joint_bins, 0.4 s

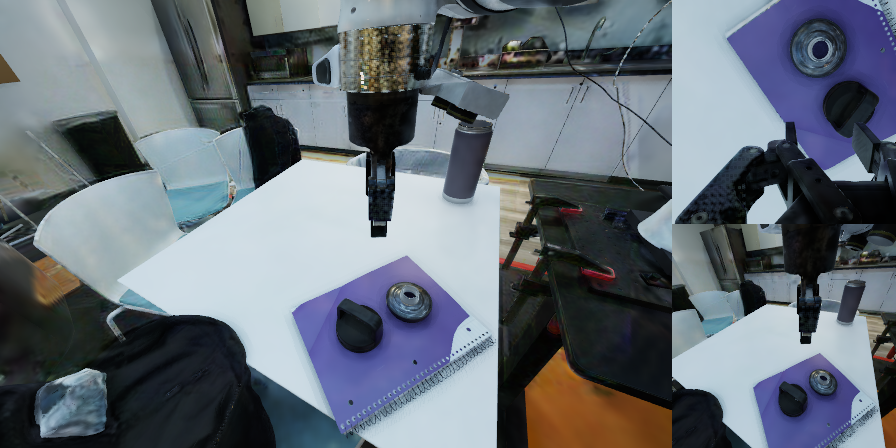R joints 16 14 13 -128 -5 141 12, 478 265 191, -1 0 -100, -32 95 0, 48. Camera 392 548 400, 39 -71 -59, -90 -43 -7

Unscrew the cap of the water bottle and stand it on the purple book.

done
